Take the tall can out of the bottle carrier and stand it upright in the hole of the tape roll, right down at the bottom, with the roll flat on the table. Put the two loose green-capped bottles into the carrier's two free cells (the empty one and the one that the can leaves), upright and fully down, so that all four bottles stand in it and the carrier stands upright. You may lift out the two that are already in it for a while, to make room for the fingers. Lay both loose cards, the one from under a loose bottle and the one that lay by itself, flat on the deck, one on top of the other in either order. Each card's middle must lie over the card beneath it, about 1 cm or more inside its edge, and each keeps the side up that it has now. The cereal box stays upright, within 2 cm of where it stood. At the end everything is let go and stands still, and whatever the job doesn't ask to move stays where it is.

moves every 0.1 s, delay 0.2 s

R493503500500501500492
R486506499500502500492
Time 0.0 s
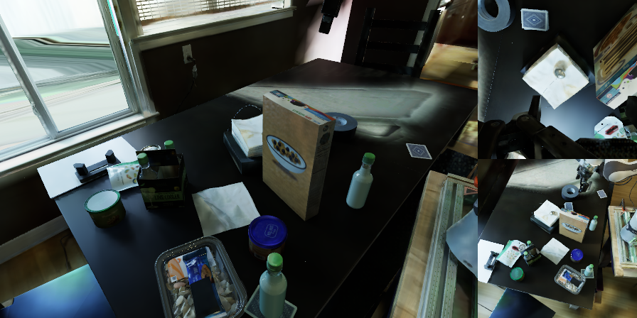C536 R547529410492596526458520412087e636452308

R468515499499505500494
R451522499498508500500
R432530499497513500500
R418536501495517499500
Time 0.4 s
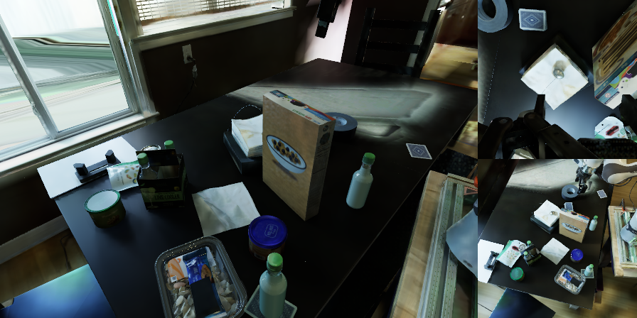C536 R543533409493596526455520413079e631450311

R409540503493520500500
R404543504492523500500
R403544506492525500500
R402543506492527501500
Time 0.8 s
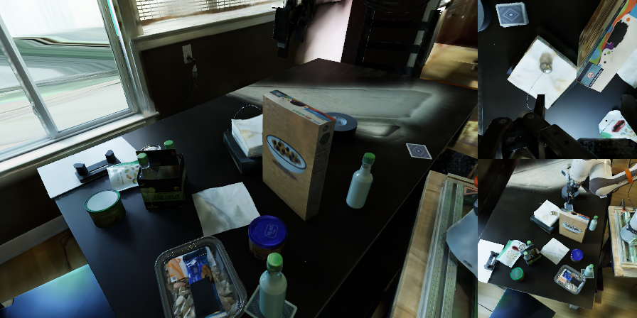C536 R522543407498597523441517421079e615448322

R403543505491528501500
R404542504491529501500
R405542503490529501500
R405541502490529501500
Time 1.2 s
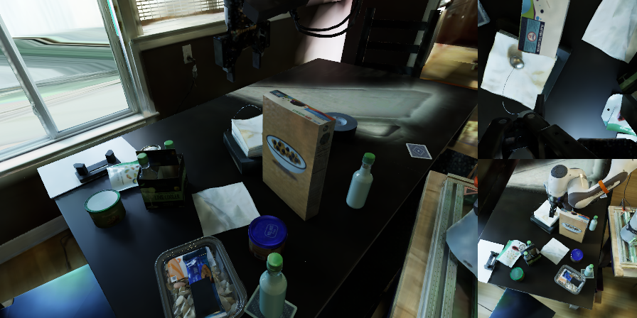C536 R495556406501599516422511439079e592452338

R406542501491529502500
R406542501491528502500
R409541501492525502500
R412540502493523501500
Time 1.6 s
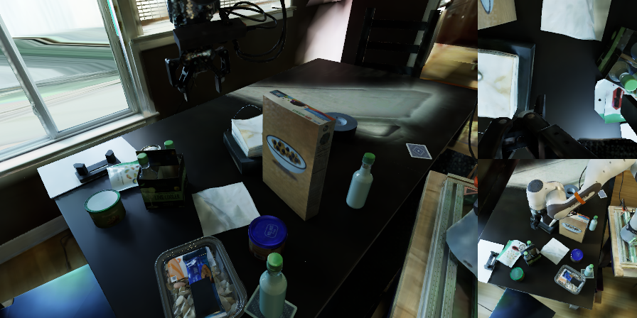C536 R470569406502600508408505462079e572465350

R419536504494519501500
R425533504495516501500
R440525505497512501500
R453518505498509501500
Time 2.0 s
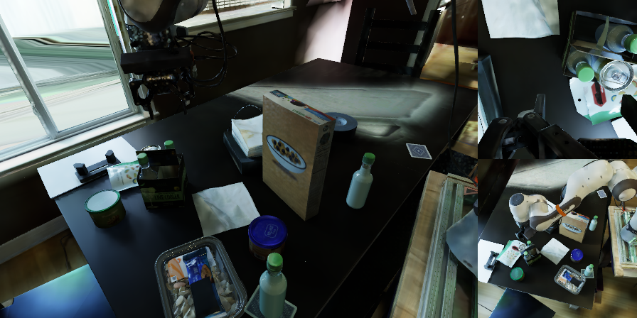C536 R448581405501600502402501480079e555483356

R468510504498506501500
R478503503499504500500
R486499502499503500500
R491497501
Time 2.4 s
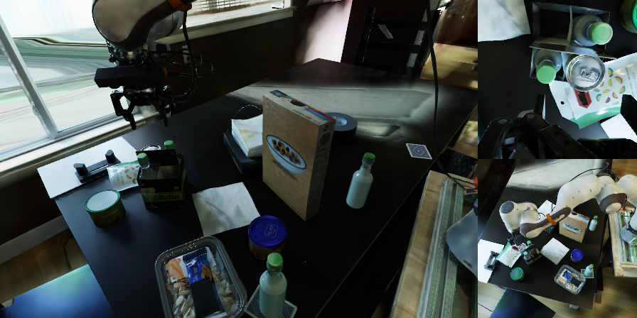C536 R438586406500600501401500486079e547498358

R494497500
R496497500
R497497499
R498497499
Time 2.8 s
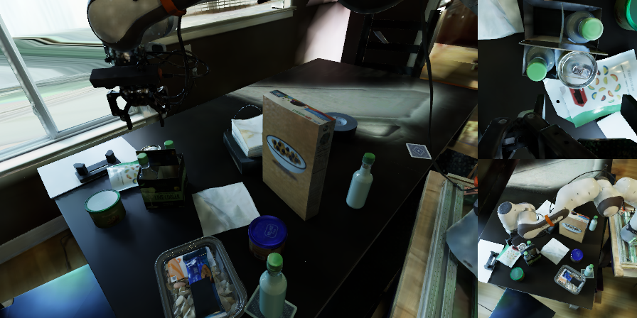C536 R436586406499600501401499487079e545502358

R498498499
hold
hold
hold
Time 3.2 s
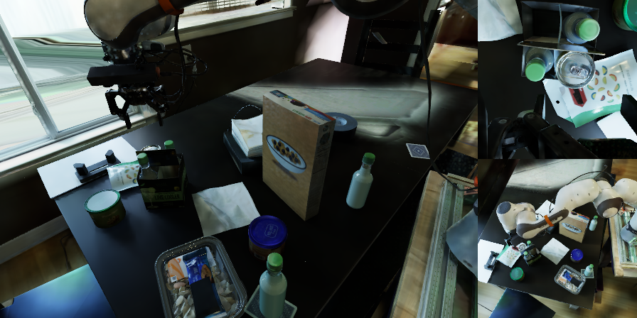C536 R435585406500600500401500488079e545503358

hold
hold
hold
hold
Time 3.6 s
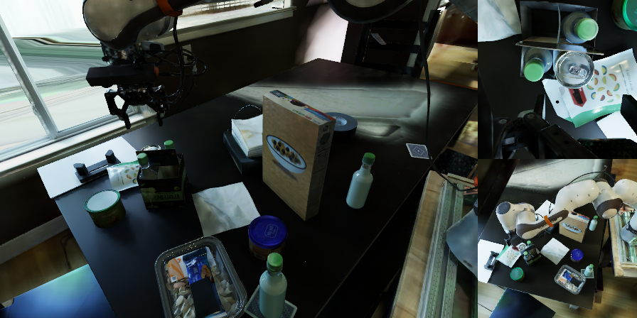C536 R435586406500600500401500488079e544504358

R500505499500493500500
R498511499500485500500
R497519498500472500500
R496526497500462500500
R494533497500469501500
R493538498501478502500
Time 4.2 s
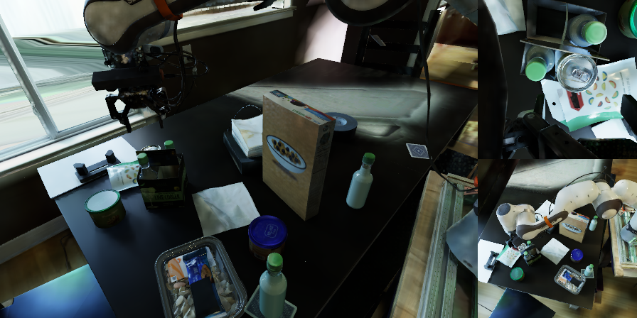C536 R436590405501600499405501469079e544506358

R494535500501488503500
R497531500502492503500
R499523500502494502500
R501517499502495502500
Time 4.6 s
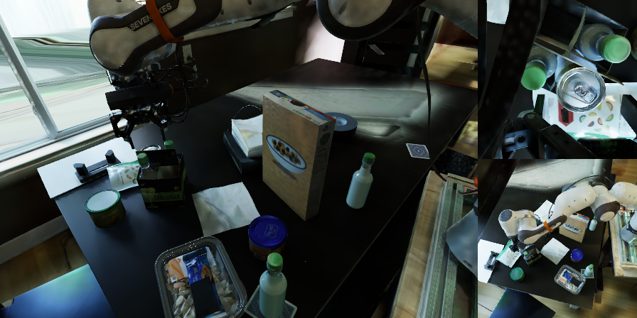C536 R435600403502600498410501456079e543510358

R500511500501496502500
R500509500501496502500
R500507500501496502500
R500506500501496502500
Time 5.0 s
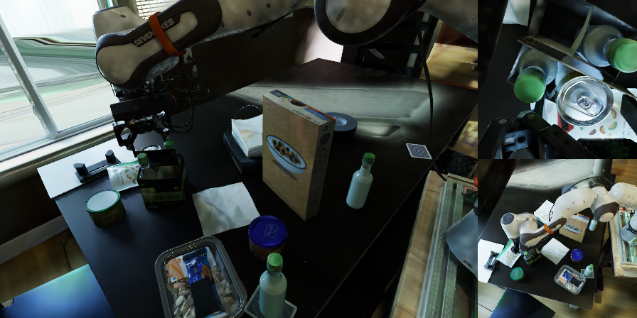C536 R435605403502600499411501455079e542511358

R500505501501496502500
R500503501501496502500
R500502501501496502500
R499502502501496502500
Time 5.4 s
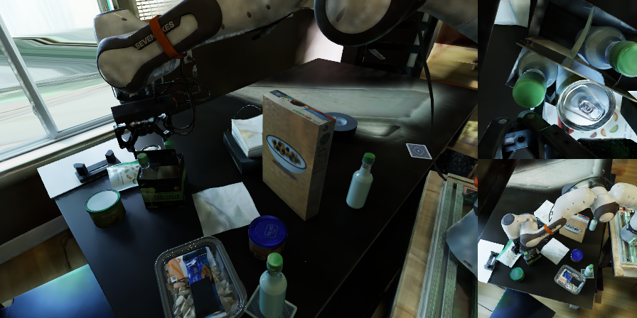C536 R436606403502600499411501455079e542511358

R499502502501496502460
R500501501501497501460
R501500500501498501460
R502498499500499500460
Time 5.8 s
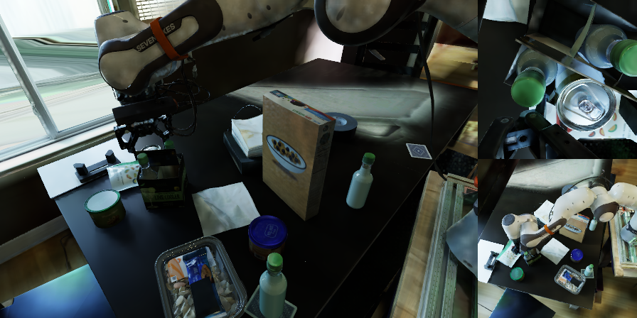C536 R435607403500600500412500453066e543511359

R502497499500499500460
R502496498500500500460
R502496498500500500460
R502496499500500499460
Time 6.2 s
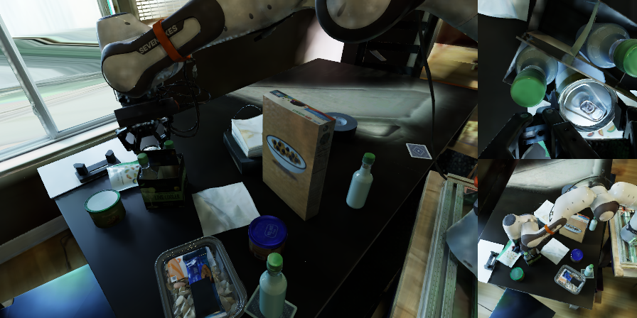C536 R435607403500600500412500452053e543510359

R501496499
R500497499
R500497499
R500497499
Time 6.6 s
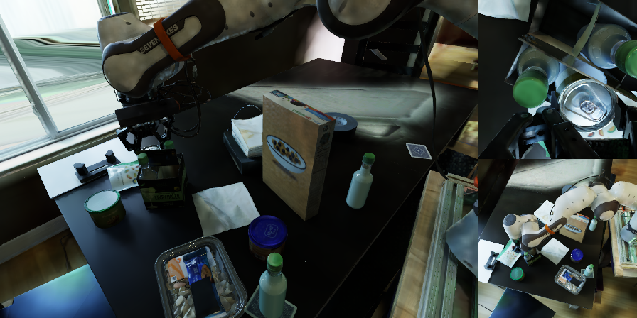C536 R435607403500600500413500451053e543509359

R500497499
R500498499
hold
hold
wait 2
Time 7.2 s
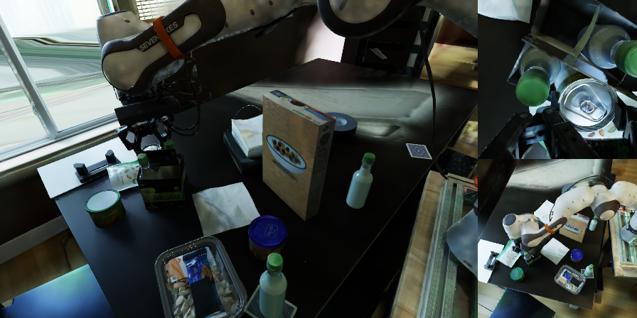C536 R436606403500600500413500451053e543509359

R500494499
R501488499
R502479499
R503472499
R503468499
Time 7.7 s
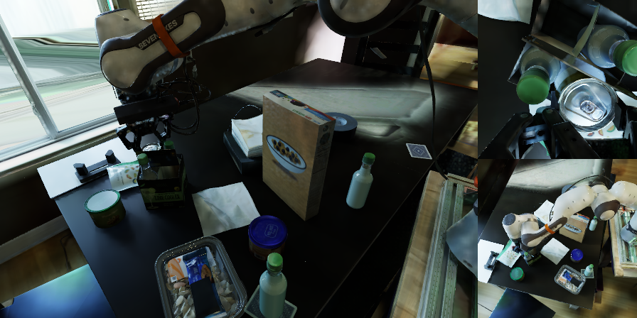C536 R436604403501600500413501451053e544508359

R504468499
R504469500
R504471500
R504472500
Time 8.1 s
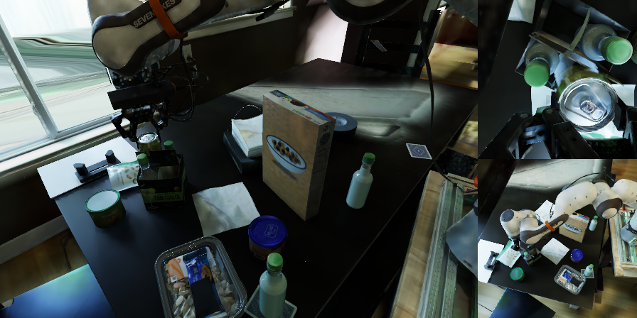C536 R436594403501600501413501451053e544504358

R503472500
R503472500
R502471500
R501466500
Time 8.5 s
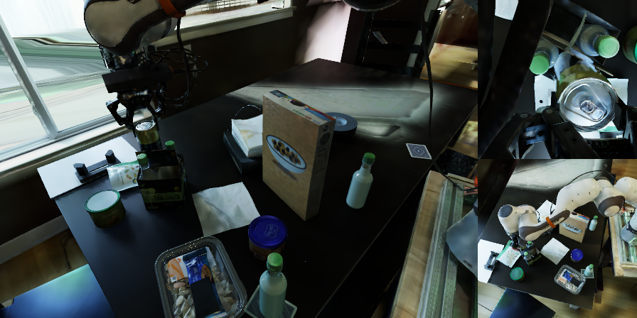C536 R436585403501600501413502451053e546500357

R501460499
R499453500
R497448501
R502453505498501502490
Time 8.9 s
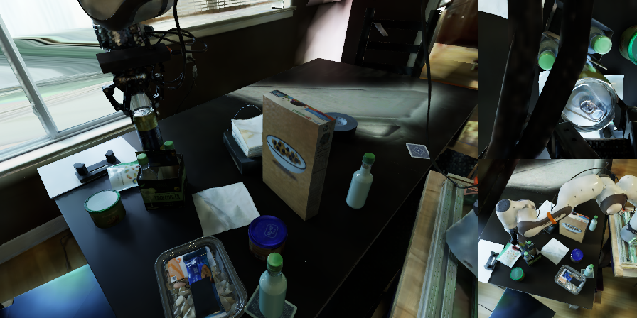C536 R437574403502600501413502451053e547496357

R507462508498501503490
R526469518499502502490
R544473526499502502490
R566479534498503501490
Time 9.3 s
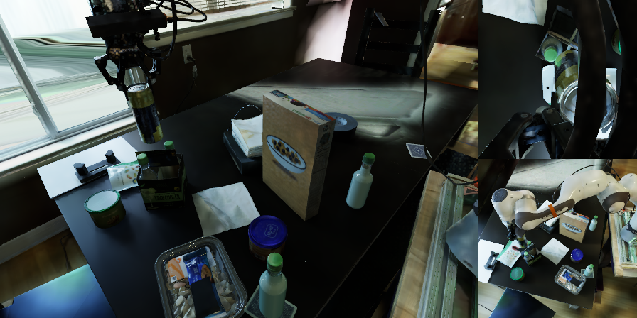C536 R439559404501600501412502453053e550491356

R579483539498504502490
R587492541499504502490
R591500540499505503490
R591508538500505503490
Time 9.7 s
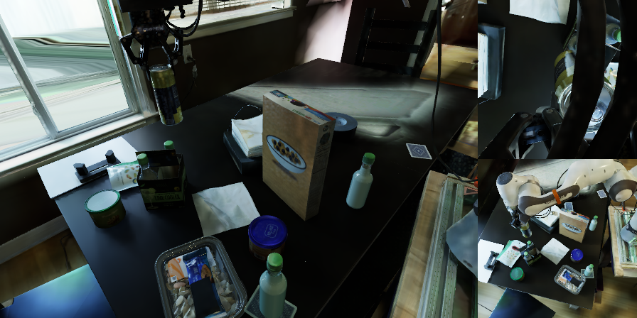C536 R457552415503600500410502456053e561478358

R590512536500505503490
R588515536500506504490
R585516536501506504490
R583517537501506504490
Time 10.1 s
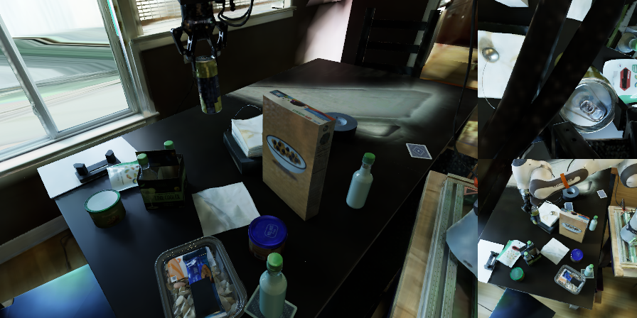C536 R483554428504600499408503460053e574466358

R582518537501506505490
R580518537501506505490
R579518538501506505490
R579517539502506505490
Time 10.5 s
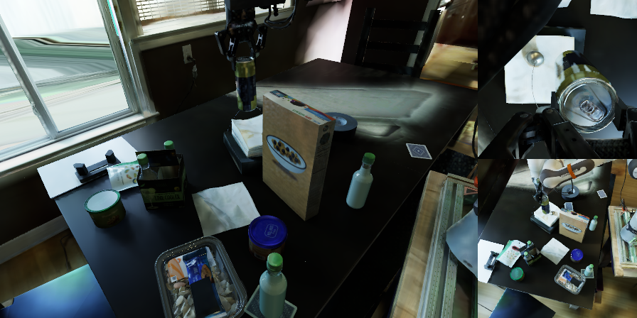C536 R508559440504600498406503466053e584460357

R578517540502506505490
R577517540502506505490
R577518540503506504490
R576519541503506504490
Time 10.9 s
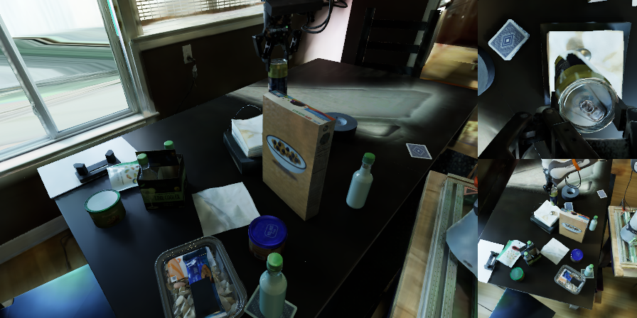C536 R533565452504600497404503472053e591458358

R576520541503506504490
R575523541503506504490
R575527543503505504490
R573533544503505504490
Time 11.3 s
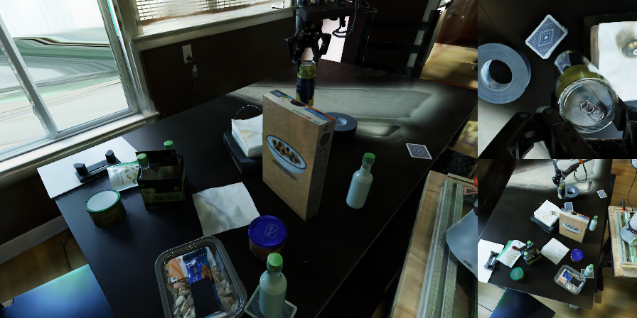C536 R557569463503600497402503478053e596459362

R572538545503504503490
R563538542503504503490
R554536540504503502490
R538529535504502502490
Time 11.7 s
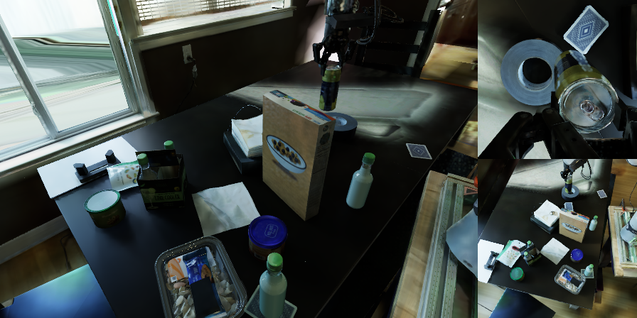C536 R580578472502600496401501483053e600461367

R526522531504501502490
R515514525504501502490
R509509522504501502490
R506505519504501502490
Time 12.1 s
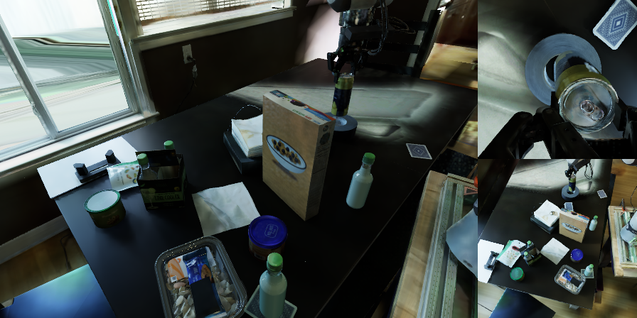C536 R590585477501600496401501485053e601465373

R505504517504500502490
R505504516504500501490
R506504515504500501490
R506504515504501501490
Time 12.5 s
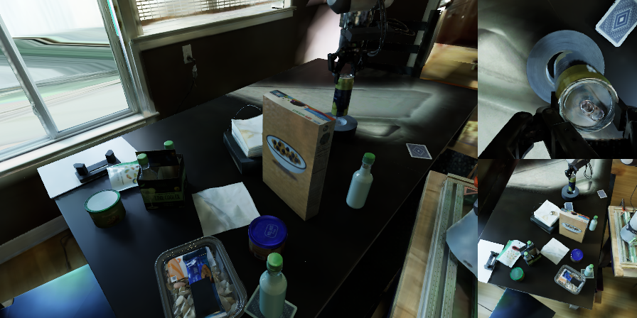C536 R590586478501600497401501484053e601466374

R506504515504501501490
R505504513503501501490
R504503509
R501502505
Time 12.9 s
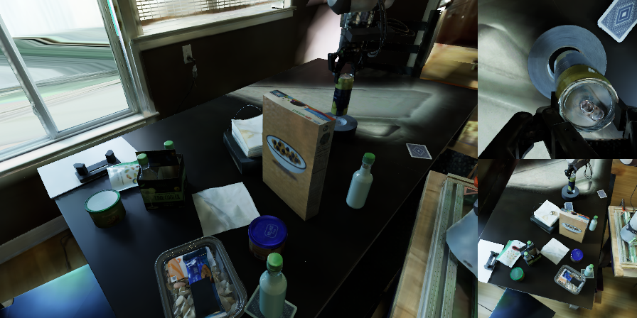C536 R591586480501600499401500485053e601466375

hold
hold
R499498499
R499498498
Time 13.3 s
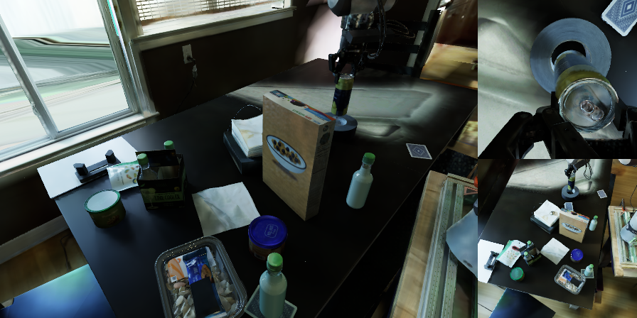C536 R592587482500600500401500485053e601467376

R499499498
R499499498
R499499498
R499499498
R499499498
R499499498
R498506499
R498514500
R498528501
R498541503
R499546503
R500545501
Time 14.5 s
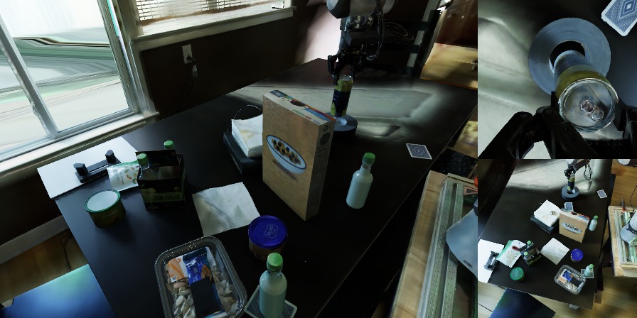C536 R591591482500600500401500486053e601469378

R500536501
R500527500
R500518500
R500513500
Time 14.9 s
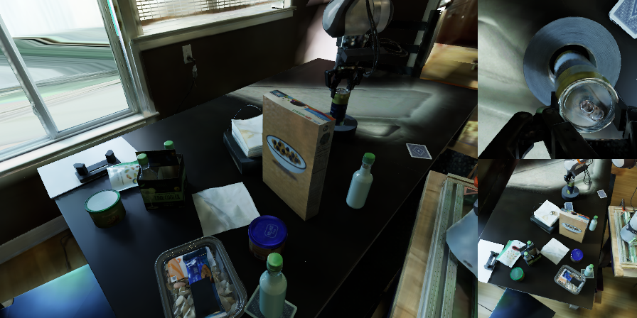C536 R591603482501600499401501485053e599473382

R501509500
R501508500
R501507499
R501506499
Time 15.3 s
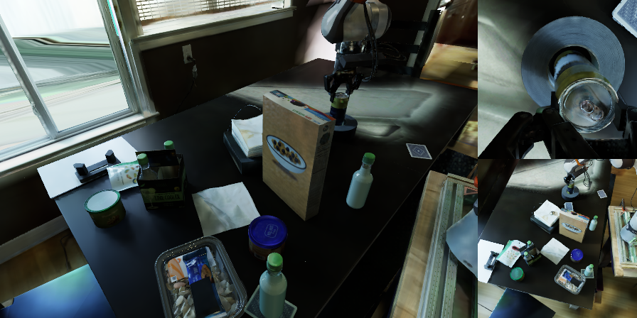C536 R591605482501600499401501485053e599475383

R501505499500499501526
R501505499500499501526
R501505499500500501526
R501505499500500501520
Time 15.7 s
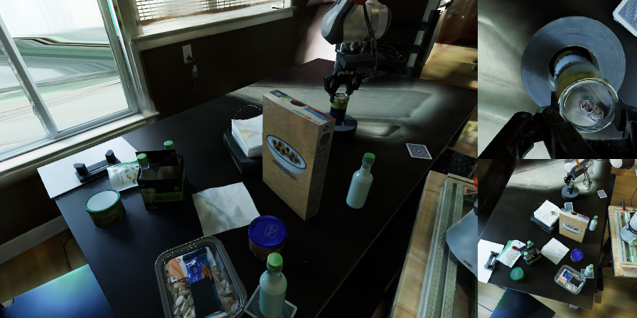C536 R591605482501600499401501485059e599475383

R501505498500500501511
R501505498
R500504498
R500503499
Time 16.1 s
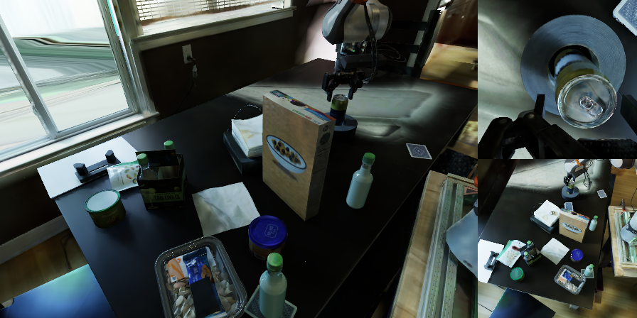C536 R592606482500600500401500485079e599475383

hold
hold
hold
hold
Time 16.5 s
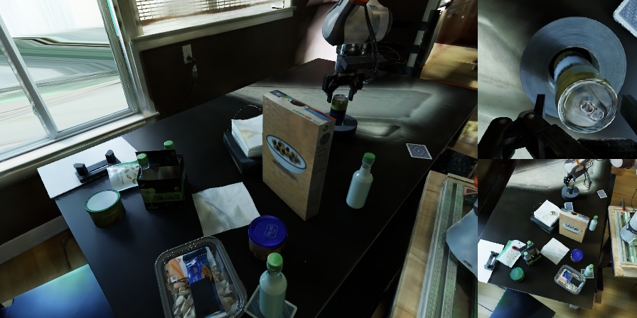C536 R591607481499600500401499485079e599475383

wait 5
R500493499
R500486498
R500480497500500499490
R500475495500500499490
R499473481499500499492
R498473467
R496472444
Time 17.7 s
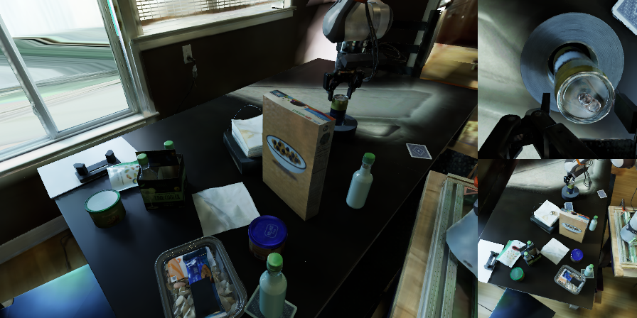C536 R591603483499600502401499485069e600472381

R495470427
R494470413
R494471405
R494475400
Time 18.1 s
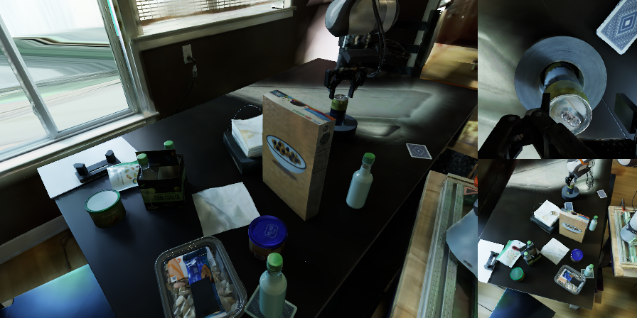C536 R588598469498600499401498484069e601465372

R494478398
R494480398
R495481399
R495481402
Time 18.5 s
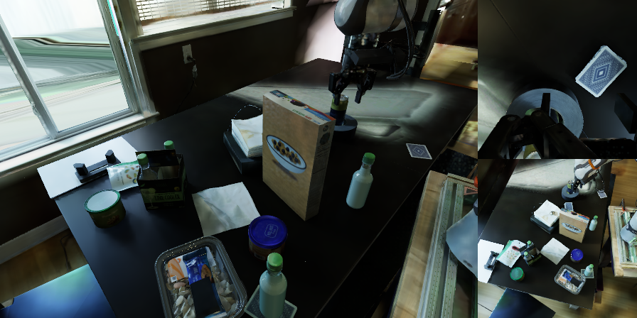C536 R584593443499600498401499483069e605454355

R494482406502502500500
R493483412503502500500
R493484418503502500500
R494486425503501500500
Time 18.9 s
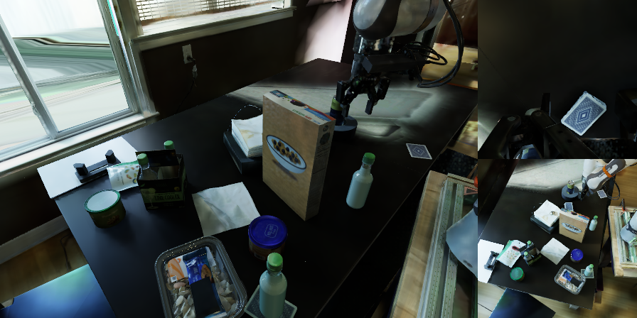C536 R582590418500600497401499484069e612448336

R495487430503501500500
R497489441
R499490450
R500491458
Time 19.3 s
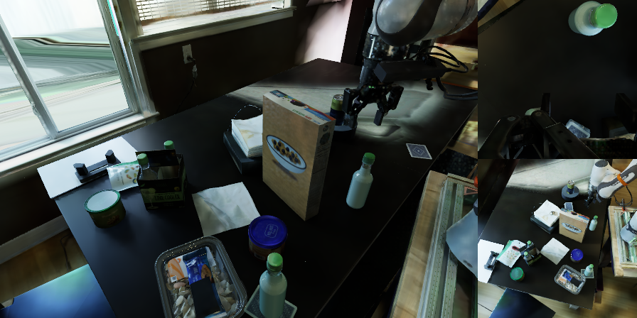C536 R579588399499600499401498483069e620448319

R501492462
R501493469
R501494475
R501495479
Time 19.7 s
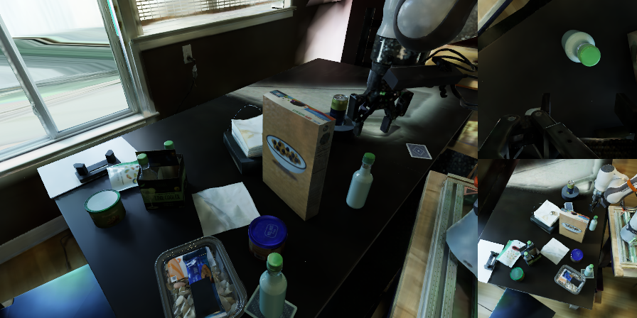C536 R578587389498600500401499483069e625449309

R500495481
R501496484
R502497486
R503497487
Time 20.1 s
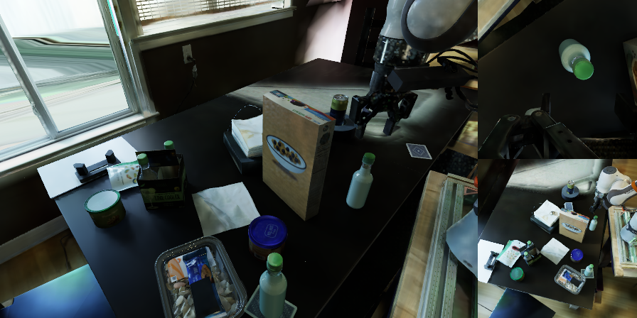C536 R577586386499600500401499483069e631451306

R503498487e579523527
R501498488e566521521
R500497489
R500497491e527512502
